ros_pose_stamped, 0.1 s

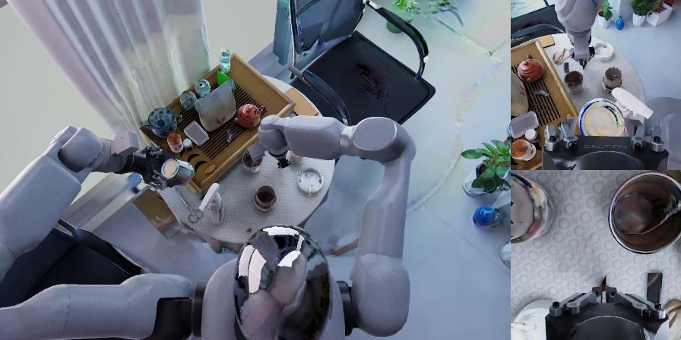R 497 -83 15, 6 -16 -98, 94 34 0, 6. L 354 235 332, 14 -56 -82, -97 -24 0, 70. Camera -10 46 1311, 35 -2 -94, -1 -100 2
right_pose: {position: {x: 0.4971, y: -0.0826, z: 0.0145}, orientation: {x: 0.571, y: 0.816, z: -0.049, w: 0.073}}
right_gripper: {position: 0.0059}
left_pose: {position: {x: 0.3543, y: 0.2348, z: 0.3318}, orientation: {x: 0.751, y: -0.587, z: 0.237, w: 0.186}}
left_gripper: {position: 0.0699}

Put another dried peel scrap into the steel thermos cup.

right_pose: {position: {x: 0.4971, y: -0.0826, z: 0.0145}, orientation: {x: 0.572, y: 0.816, z: -0.049, w: 0.075}}
right_gripper: {position: 0.0000}
left_gripper: {position: 0.0501}
